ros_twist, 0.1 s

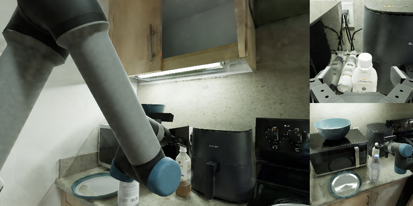R 630 -80 235, 92 -14 -36, -15 -99 0, 85. Camera -25 -314 368, 89 45 5, 45 -89 1

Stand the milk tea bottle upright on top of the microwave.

twist: {linear: {x: 0.032, y: -0.021, z: -0.015}, angular: {x: -0.06, y: -0.01, z: 0.05}}
gripper: {position: 0.045}
